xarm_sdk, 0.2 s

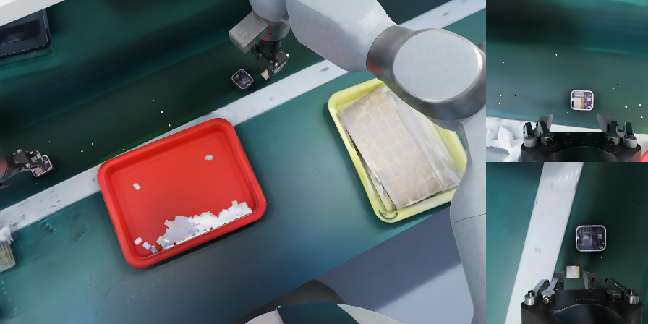R 628 -43 18, 0 -1 -100, 81 58 -1, 28. L 425 486 80, 20 10 -97, 44 -90 0, 69. Camera 147 70 938, 28 -3 -96, -12 -99 0
right.set_servo_cartesian([628.3, -42.5, 18.3, -179.7, 0.5, 125.8])
right.set_gripper_position(232)
left.set_servo_cartesian([425.0, 486.0, 80.5, -179.8, -13.2, 26.2])
left.set_gripper_position(568)

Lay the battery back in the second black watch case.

right.set_servo_cartesian([627.4, -41.5, 16.5, -179.8, 0.1, 125.5])
right.set_gripper_position(225)
left.set_servo_cartesian([425.0, 486.0, 80.5, -179.9, -13.1, 26.3])
left.set_gripper_position(572)
